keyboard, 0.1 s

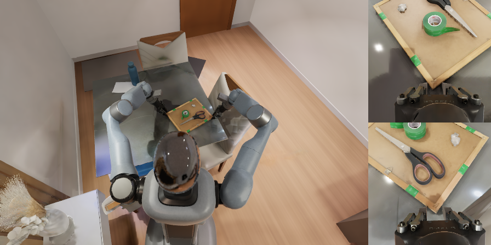R 207 1180 826, -39 91 12, 31 1 95, 30. L -134 1179 855, 41 91 2, -4 4 -100, 30. Camera 1198, 0 83 55, 100 0 0

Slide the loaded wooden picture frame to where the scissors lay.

R> d1 w4 x3 L> w2 x3
